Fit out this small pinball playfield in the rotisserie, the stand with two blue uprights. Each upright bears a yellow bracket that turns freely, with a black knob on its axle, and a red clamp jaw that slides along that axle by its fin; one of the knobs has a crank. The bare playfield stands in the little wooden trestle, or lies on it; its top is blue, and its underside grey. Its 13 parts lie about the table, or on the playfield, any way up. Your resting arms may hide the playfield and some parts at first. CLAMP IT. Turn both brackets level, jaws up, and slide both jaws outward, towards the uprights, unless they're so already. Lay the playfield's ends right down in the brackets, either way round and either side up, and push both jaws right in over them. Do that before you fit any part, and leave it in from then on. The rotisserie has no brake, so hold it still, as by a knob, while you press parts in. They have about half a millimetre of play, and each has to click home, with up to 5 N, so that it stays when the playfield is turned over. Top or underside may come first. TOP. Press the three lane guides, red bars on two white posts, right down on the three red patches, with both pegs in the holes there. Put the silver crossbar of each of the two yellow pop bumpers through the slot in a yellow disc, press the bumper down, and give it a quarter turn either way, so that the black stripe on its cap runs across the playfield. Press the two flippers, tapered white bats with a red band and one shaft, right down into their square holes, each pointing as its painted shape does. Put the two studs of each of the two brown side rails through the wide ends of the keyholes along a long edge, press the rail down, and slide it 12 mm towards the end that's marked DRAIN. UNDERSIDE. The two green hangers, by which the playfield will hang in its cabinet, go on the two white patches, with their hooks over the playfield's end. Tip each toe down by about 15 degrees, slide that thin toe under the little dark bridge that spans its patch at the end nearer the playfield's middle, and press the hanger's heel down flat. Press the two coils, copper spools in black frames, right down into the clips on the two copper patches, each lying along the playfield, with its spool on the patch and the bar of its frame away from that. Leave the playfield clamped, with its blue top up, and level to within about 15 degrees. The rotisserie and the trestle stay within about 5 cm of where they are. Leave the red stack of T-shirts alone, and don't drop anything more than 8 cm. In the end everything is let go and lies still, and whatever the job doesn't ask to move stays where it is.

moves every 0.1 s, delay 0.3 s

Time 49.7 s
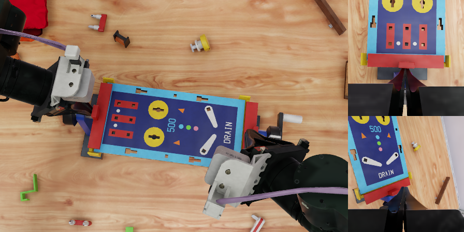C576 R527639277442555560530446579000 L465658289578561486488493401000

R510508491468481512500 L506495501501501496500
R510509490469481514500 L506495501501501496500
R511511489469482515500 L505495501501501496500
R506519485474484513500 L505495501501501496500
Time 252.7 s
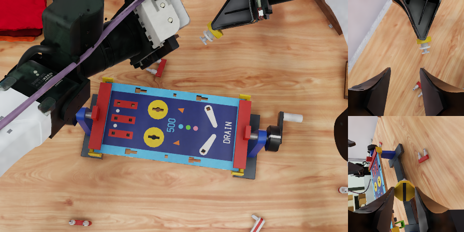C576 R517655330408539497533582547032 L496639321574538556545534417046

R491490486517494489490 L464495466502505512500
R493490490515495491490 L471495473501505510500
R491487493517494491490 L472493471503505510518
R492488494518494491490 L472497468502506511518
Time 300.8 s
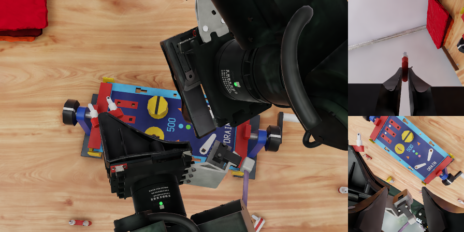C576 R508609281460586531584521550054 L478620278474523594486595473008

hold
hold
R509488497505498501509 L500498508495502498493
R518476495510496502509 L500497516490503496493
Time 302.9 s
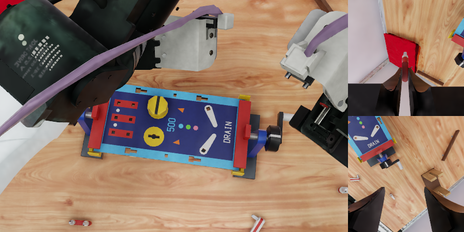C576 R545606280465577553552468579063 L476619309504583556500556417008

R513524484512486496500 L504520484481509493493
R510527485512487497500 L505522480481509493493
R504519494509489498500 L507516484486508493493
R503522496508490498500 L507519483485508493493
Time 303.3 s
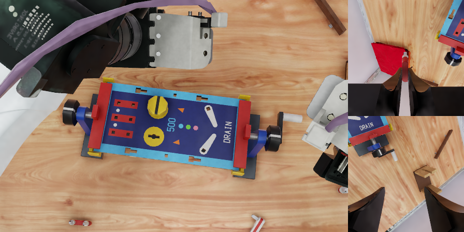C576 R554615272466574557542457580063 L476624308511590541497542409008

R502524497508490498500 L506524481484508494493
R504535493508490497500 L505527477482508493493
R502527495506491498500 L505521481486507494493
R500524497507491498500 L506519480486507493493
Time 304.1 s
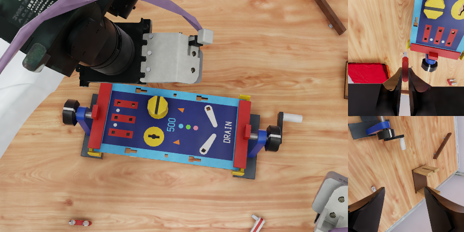C576 R560633263462567564527442577063 L477636299520597515493517402008

R495526506508491498500 L509510491497505491493
R495538505508491497500 L508517491497505492493
R494528504506492498500 L508508495499504492493
R484516516506493498500 L509504499500503492493
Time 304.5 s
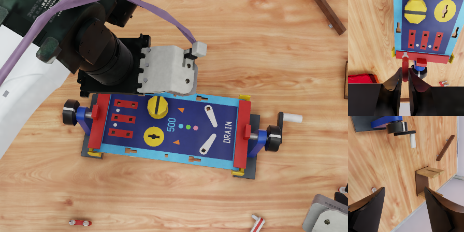C576 R562644261461565565520437575063 L476644295522598502490504401008

R474508527507493499500 L509502501500503493493
R469510532506494498500 L508507499498503495493
R479510527503499499500 L506506498498503496493
R483503524504503501500 L506505497498502496493
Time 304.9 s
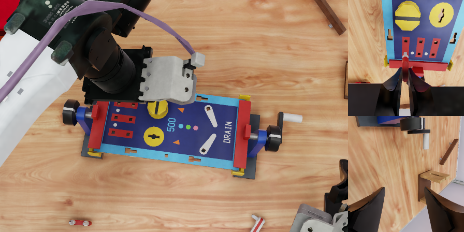C576 R559653262459563566511432573063 L476649294523597498489501401008

R483497521505504503500 L506505497498502496493
R480498518505503503500 L506505497498502496493
R481502515502502502500 L506504497498502496493
R486502513502504502500 L506503497498502496493
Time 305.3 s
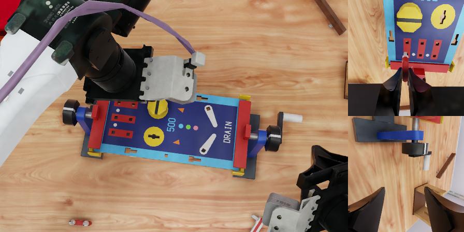C576 R551657268458563565506430571063 L477650294523597498489501401008

R490501512501504502500 L505502498498502497493
R491500510501503502500 L504501499499502497493
R491501509501503502500 L502501500
R490501508501502502500
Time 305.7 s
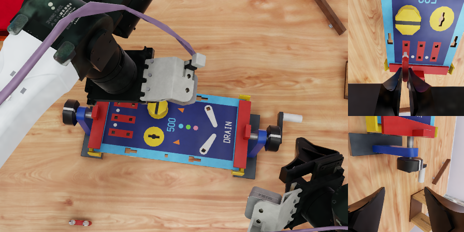C576 R547658270457562566506429570063 L478651293525597497488500401008

R489502508500502502500
R493502507500502502500
R496502506499502502500
R498500504500502502500
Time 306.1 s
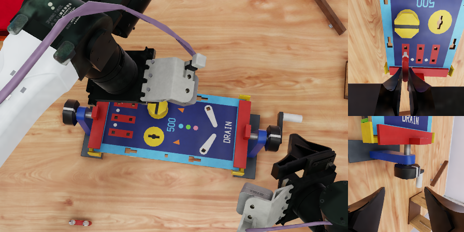C576 R544658272457561567506428569063 L478651293527596496487500401008

R498500503
R498501503
R498502502
R498501502
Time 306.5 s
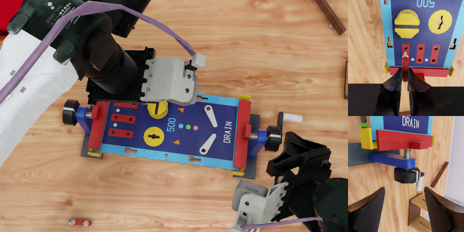C576 R544658273458561567506428569063 L478651294527596496487500401008

hold
hold
hold
hold
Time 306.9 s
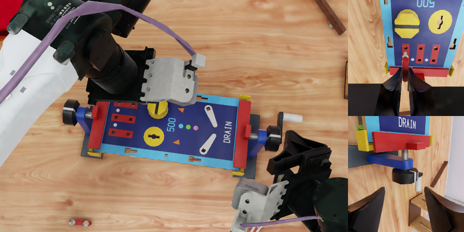C576 R543658273458560568508428569063 L478651294527596496487500401008

hold
R497504506 L500501499
R495507510499500500500 L500503499499500501493
R494509513 L501504500
R495508512 L501503500
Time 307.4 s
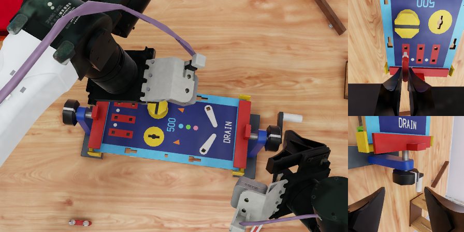C576 R543658273458560568509428569063 L478651293527596496487500401008

R495504511 L501504501
R496500511 L501504500499500501493
R496501510 L502505501
R497504509 L502506500
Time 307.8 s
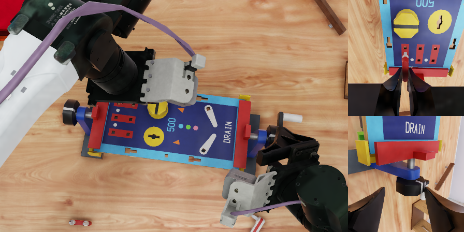C576 R541663276460564566507431572063 L478651293527596496487499401008

R497505508 L502506500498500502493
R497505507 L502506500
R498504505 L502505500
R500502503 L502502500
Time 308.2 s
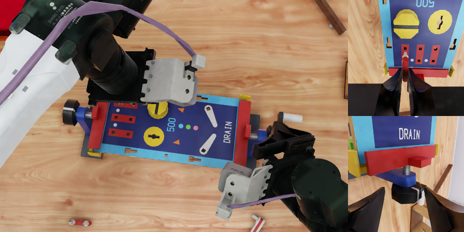C576 R540664279460562567508430571063 L478652293527596495487499401008

hold
R502502500
R501502499
R501503499
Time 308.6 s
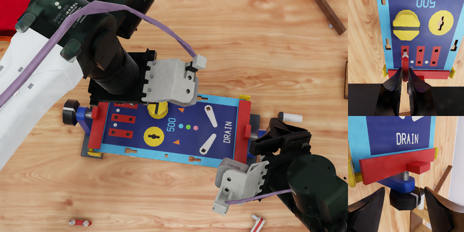C576 R539664280459562567509429570063 L478653293526596494487497401008

R501502499 L500498501
L499498501
hold
hold
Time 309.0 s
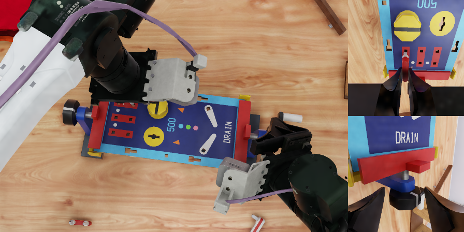C576 R540665280459562567509430570063 L478653294526596494487497401008

hold
hold
hold
hold
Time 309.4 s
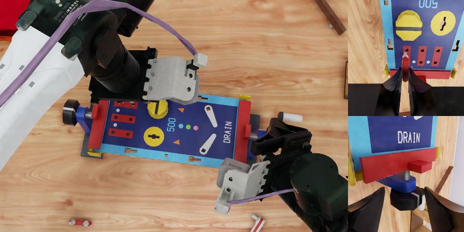C576 R539665280458562566508430571063 L478653294525597494487497401008

hold
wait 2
R500501500499500500460 L501500499
R500501500499500500460 L501500498
R500501500499500500460 L501500498
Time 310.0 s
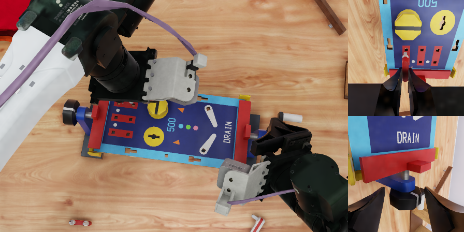C576 R539664280458562567508429570063 L478653294525597494487497401008

R500501499499500500460 L501500498
R500501499499500500460
R500501499499500500460
hold
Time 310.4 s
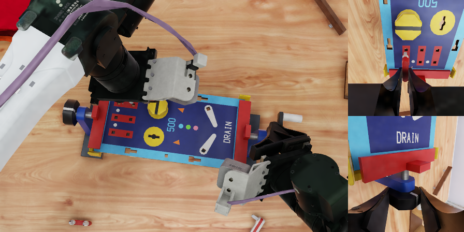C576 R539664280458562567508429570045 L478653294525597494487497401008

hold
hold
hold
hold
L499503499
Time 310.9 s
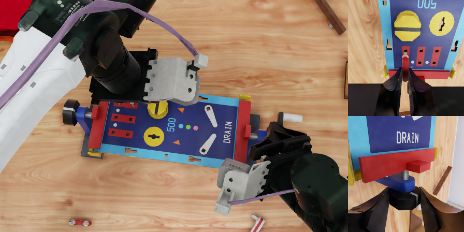C576 R539664280458562567508429570045 L478653293525597493487496401008

L499505500499501501493
L499507500
L501506502499501501493
L501509502
L501511502497501501493
L501511502
L501509501
L501508501
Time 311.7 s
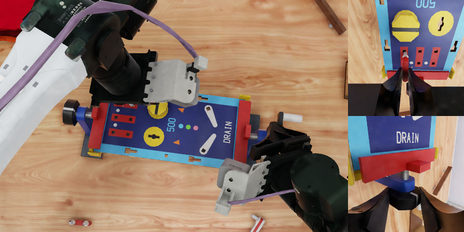C576 R539664280458562567508429570045 L478654293524597492487495401008

L501508501
L501508501
L501508502
L501507501
L501507501
L501507501
L501507501
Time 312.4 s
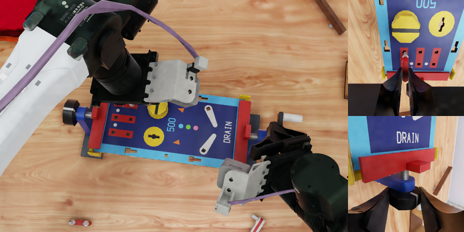C576 R539664280458562567508429570045 L478655293524597492487495401008

L501507501
L501507501
L501507501
L501503501
L501499501
L501494501500500500493
L501490501
L501486502
L501482502501501498493
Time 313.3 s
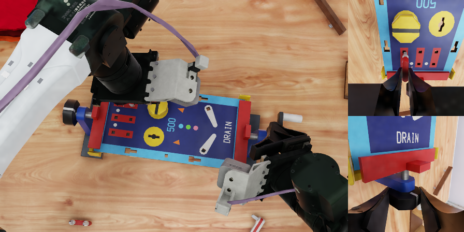C576 R539664280458562566508429570045 L478655293523597491487493401008

L500483501
L499486498
L499489497
L500490498
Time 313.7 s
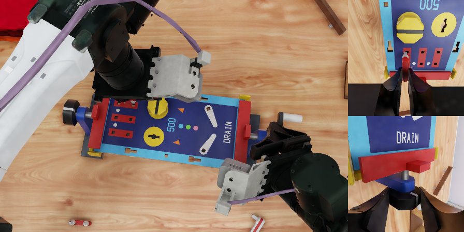C576 R539664280458562566508429570045 L479653295524597491487494401008

L500490499
L501490499
L501492499
L501495499
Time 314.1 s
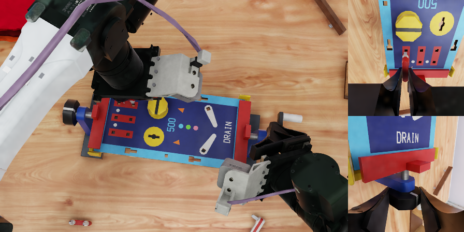C576 R539664280458562566508429570045 L479653294523597491487493401008

L501498499502500498493
L501499499
L501501498
L500501499502500498493
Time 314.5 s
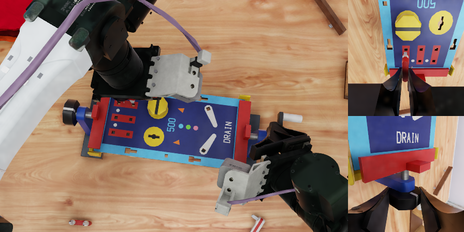C576 R539664280458562566508429570045 L479652294523597491486494401008

L501501500503500497493
L501500500504500497493
L502497501504500497493
L502495501504500497493
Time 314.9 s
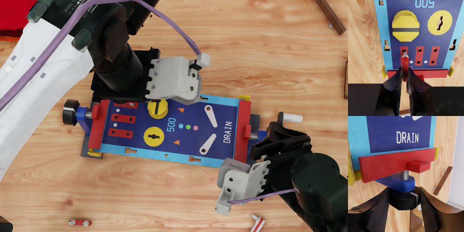C576 R539664280458562566508430571045 L478654293522597489486492401008

L502495502504499497493
L502495501503500497493
L501495501503500498493
L501495501503500498493
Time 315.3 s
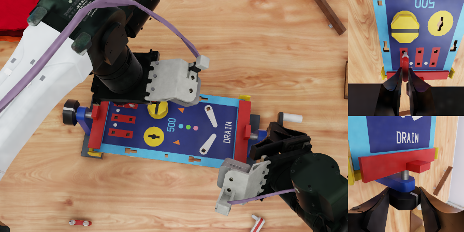C576 R539664280458562566508430571045 L478655293523597490486493401008

L501497501
L501498500
hold
hold
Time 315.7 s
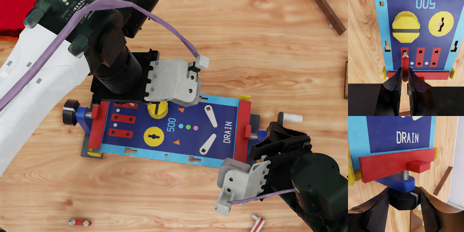C576 R539664280458562566508430571045 L478654293525597492486496401008

hold
hold
hold
hold
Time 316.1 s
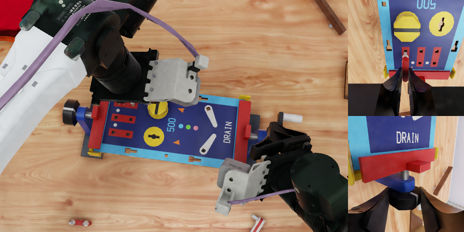C576 R539664280458562566508430571045 L479653294525597493486497401008

L500501500
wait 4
L500503501
L500504501498500501493
L500506501
L500508500
L500511500497500502493
L500514500496500502493
L500513500496500502493
L500513500496500502493
L501512500497500502493
L501510500497500502493
L501509500497500502493
L500508500
L500505500
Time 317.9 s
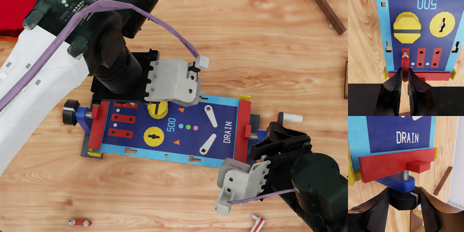C576 R539664280458562566508430571045 L479655294524597492486495401008

hold
L501497501
L501497501
L501497501
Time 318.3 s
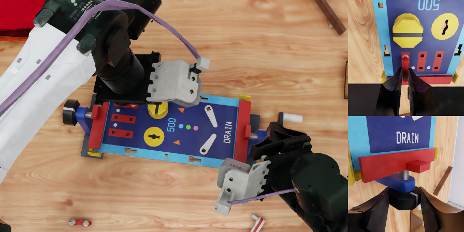C576 R539664280458562566508430571045 L479657294523597490486493401008

L500498501
hold
hold
hold
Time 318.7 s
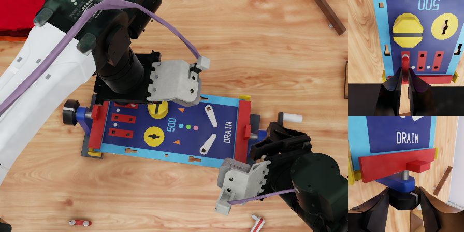C576 R539664280458562566508430571045 L479657294523597490486493401008

L500501499
L499503499
L498506498
L497508497
L497510496
L497510496500500501493
L497509496
L497509496
L497509496
L497509497
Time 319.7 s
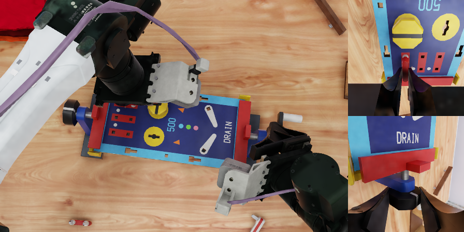C576 R539664280458562566508430571045 L479658294523597490486493401008

L496509497
L496509497
L497509497
L497508497
L497508497
L497508497498499502493
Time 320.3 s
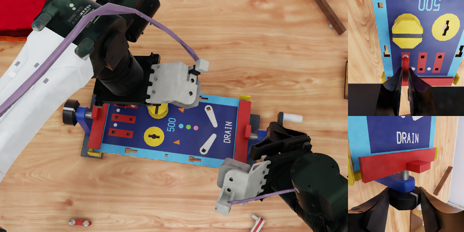C576 R539664280458562566508430571045 L479658293524597491486495401008

L497508497
L497508497498500502493
L497508497498500502493
L497508497497500502493
L497506498498499502493
